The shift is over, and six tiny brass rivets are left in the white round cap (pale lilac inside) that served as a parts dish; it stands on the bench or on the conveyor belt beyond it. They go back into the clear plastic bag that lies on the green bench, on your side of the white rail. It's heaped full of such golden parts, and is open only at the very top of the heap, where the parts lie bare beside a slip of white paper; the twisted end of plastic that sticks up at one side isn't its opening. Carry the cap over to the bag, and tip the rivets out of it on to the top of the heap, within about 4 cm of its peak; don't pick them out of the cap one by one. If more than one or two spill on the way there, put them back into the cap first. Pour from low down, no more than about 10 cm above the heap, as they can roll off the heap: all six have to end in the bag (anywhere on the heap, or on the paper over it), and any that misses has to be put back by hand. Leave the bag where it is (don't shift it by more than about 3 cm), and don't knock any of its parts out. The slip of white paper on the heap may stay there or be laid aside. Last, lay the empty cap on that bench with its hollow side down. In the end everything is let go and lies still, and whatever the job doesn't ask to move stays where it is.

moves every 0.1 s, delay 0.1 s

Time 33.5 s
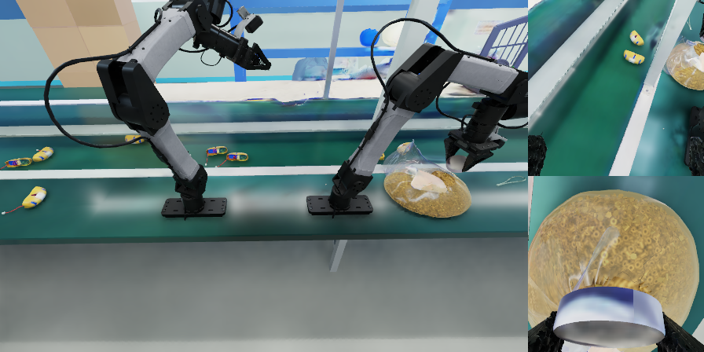C540 R648618396502600502527502404057 L503553440582551527536490407089

R496500499498501502504
hold
R500499499500501500490
R501500499
R501500500501501500504
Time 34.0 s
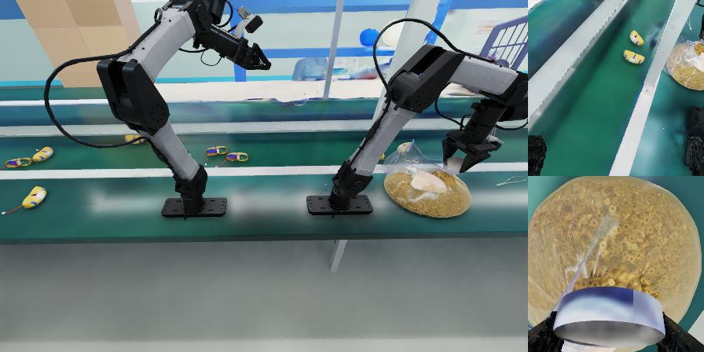C540 R647619396498600500527500404057 L503553440582551527536490407089

hold
R501500500501500500490
R497498497501502502490
R493495494501504503504
R476492485501511508500
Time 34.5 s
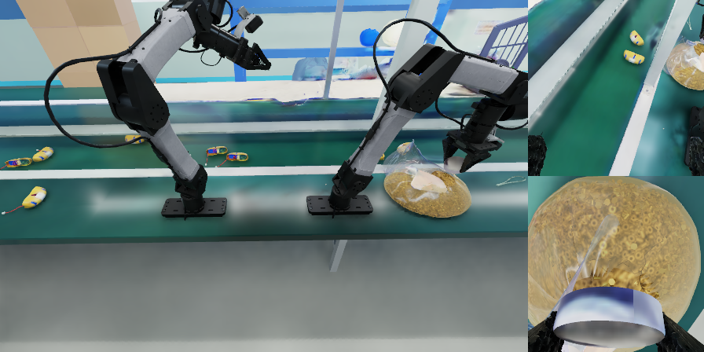C540 R647618396498600500527501404057 L503553440582551527536490407089

R461490476502517512490
R445492470503521515490
R432494469503522516504
R424498473504522515500
R425503477504521514490
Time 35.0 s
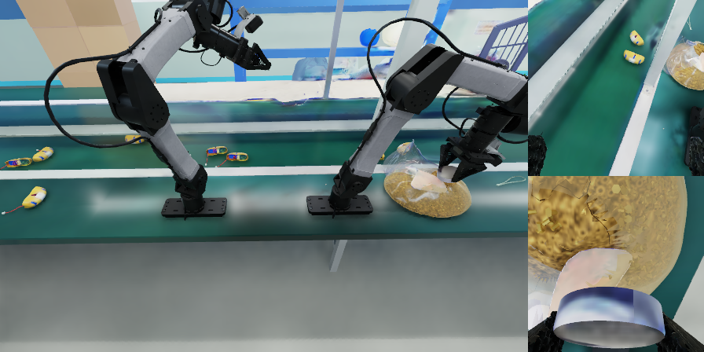C540 R633618384483599501505502400057 L503553440582551527536490407089

R429513480504520514490
R432521482504520514504
R438532485505520514500
R445539487504520512490
R462543492503518508490
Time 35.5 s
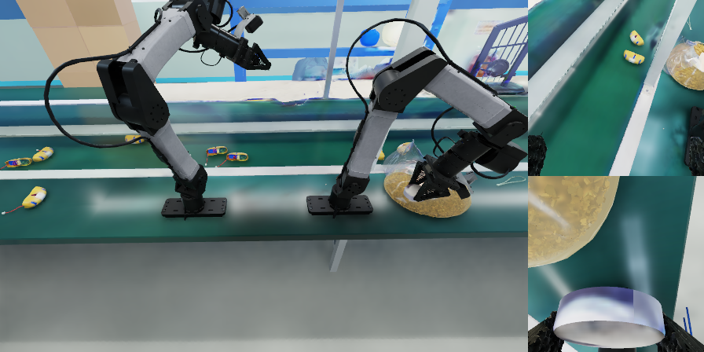C540 R605626373462592511476501403057 L503553440582551527536490407089

R475545495502516506504
R489537498501512503500
R494532500501509502490
R497523503501506500490
R497518504502504499504
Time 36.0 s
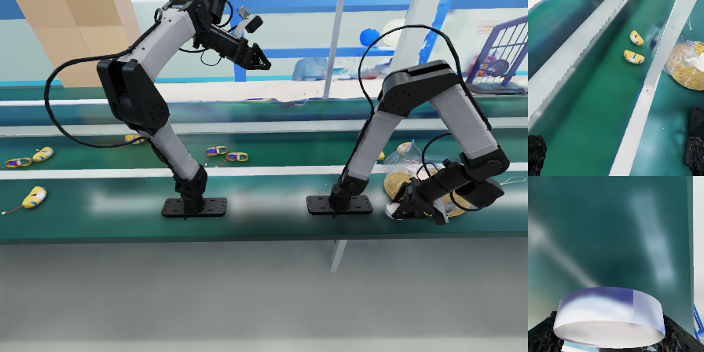C540 R597639370456588517461499408057 L503553440582551527536490407089

R496514505502503500500
R494513505503503501490
R493509506503503501490
R492507506503502501504
R492505507503502501500
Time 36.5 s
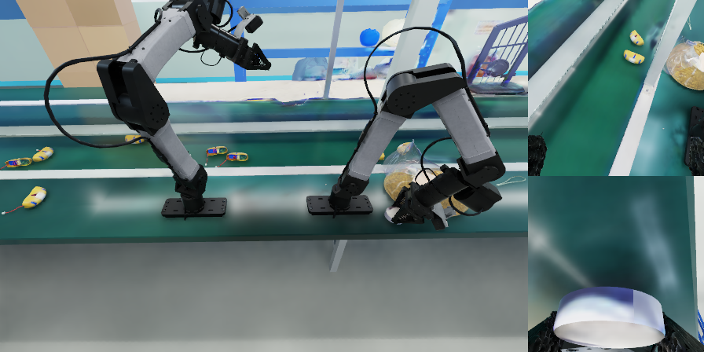C540 R598643370458589517459498409057 L503553440582551527536490407089

R492504507503502502490
R491504507503502502490
R491503507504502502504
R493503506503502502500
R496501503502501501490
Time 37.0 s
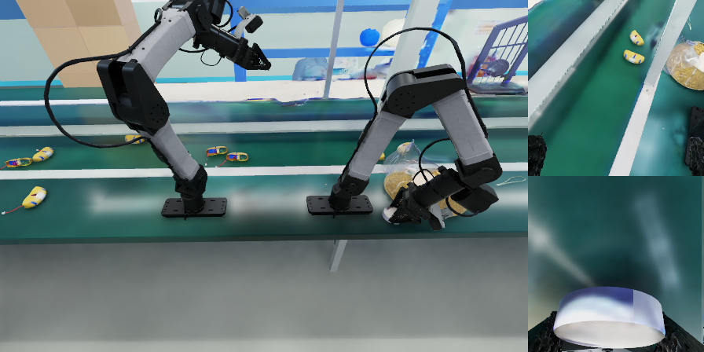C540 R596644371457588519458499409057 L503553440582551527536490407089

R498501502
R499500501501500500504
hold
R500500500500500500490
hold
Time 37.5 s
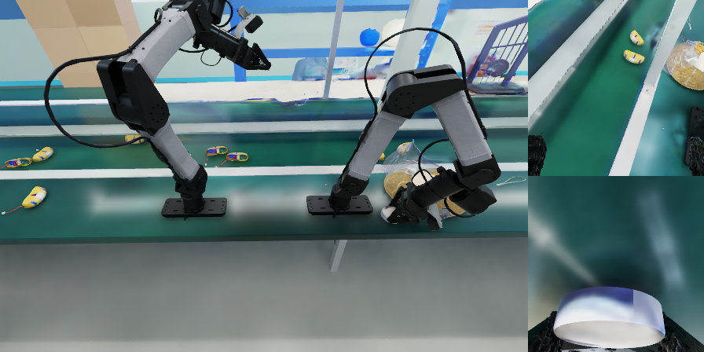C540 R596644371457588521457500410057 L503553440582551527536490407089

R500500500500500500504
R500502500
R500504500500500500490
R500504500
R500504500500500500504
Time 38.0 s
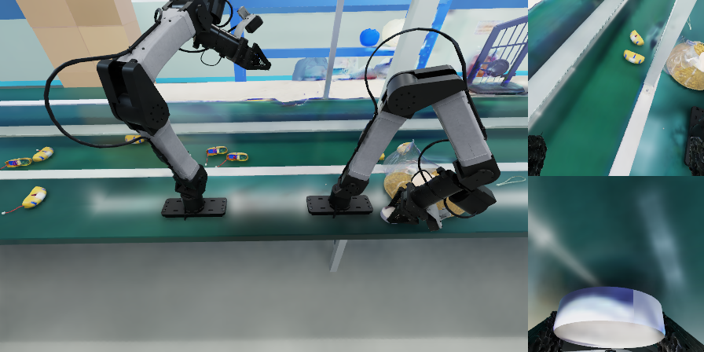C540 R596645371457588521457500410057 L503553440582551527536490407089

R500502499
R500502500500500500490
R500501500500500500521
R500501500500500500522
R500500500500500500515
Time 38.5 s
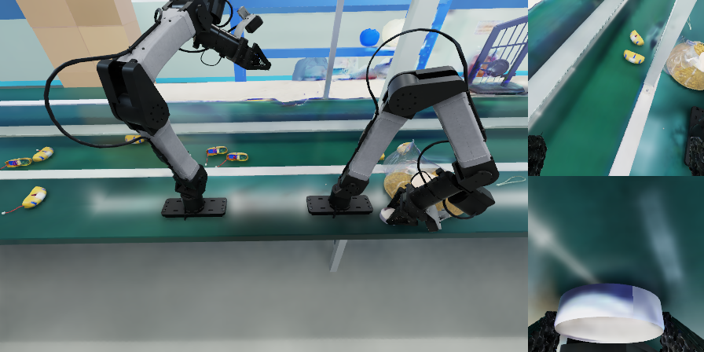C540 R596645371457588521457500410070 L503553440582551527536490407089

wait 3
R500493500
R501486500
R502468500498497493500
R505450500497494486500
R510437501495491477500
R512433503494488473500
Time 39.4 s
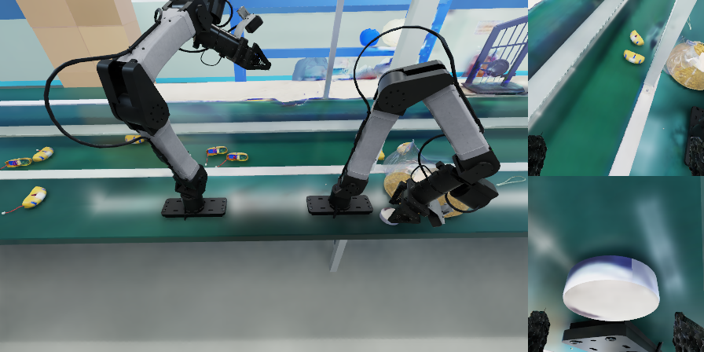C540 R597639371464592518458502409078 L503553440582551527536490407089

R513438507494486474500
R515444510494485474500
R521450512494485473500
R526454512494486472500
R535458514494486470500
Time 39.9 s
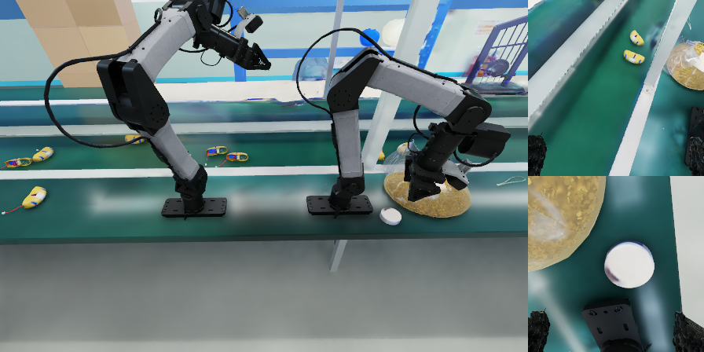C540 R603619373497600507474506404078 L503553440582551527536490407089

R542461515493486468500
R554466516492486464500
R563466517492487461500
R568470516492489462500
R567475515493492464500
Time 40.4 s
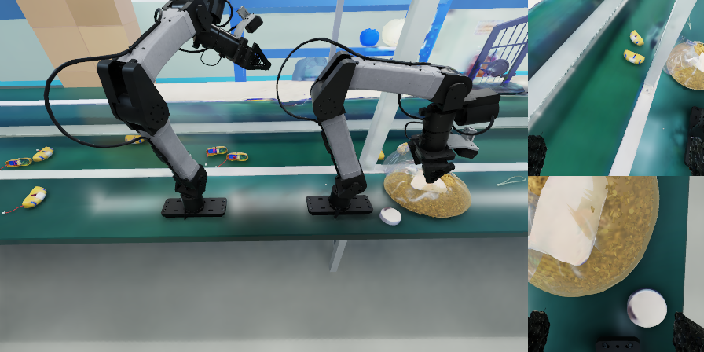C540 R615611381526597505495506400078 L503553440582551527536490407089

R556480509494495470500
R547480504495498474500
R536479500496500479500
R528480498497501483500
R521481498497502486500
